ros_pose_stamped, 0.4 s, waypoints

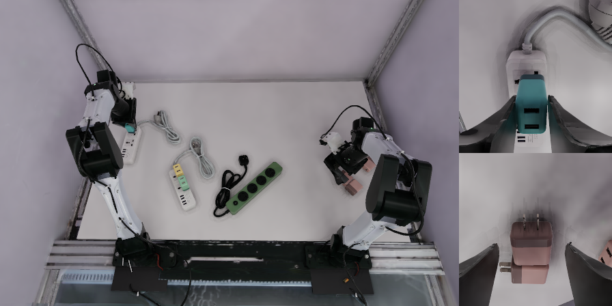R 279 -373 36, 14 11 -98, 68 -74 2, 66. L 467 422 79, 35 -2 -93, -4 -100 0, 26. Camera -152 10 945, 49 3 -87, 1 -100 -3
right_pose: {position: {x: 0.2795, y: -0.3727, z: 0.0359}, orientation: {x: -0.928, y: -0.362, z: -0.087, w: 0.025}}
right_gripper: {position: 0.0656}
left_pose: {position: {x: 0.4673, y: 0.4222, z: 0.0788}, orientation: {x: 0.983, y: -0.020, z: 0.181, w: 0.006}}
left_gripper: {position: 0.0262}

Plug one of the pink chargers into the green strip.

right_pose: {position: {x: 0.2775, y: -0.3723, z: 0.0207}, orientation: {x: -0.931, y: -0.356, z: -0.074, w: 0.031}}
right_gripper: {position: 0.0659}
left_pose: {position: {x: 0.4656, y: 0.4201, z: 0.0842}, orientation: {x: 0.981, y: -0.020, z: 0.193, w: 0.010}}
left_gripper: {position: 0.0000}
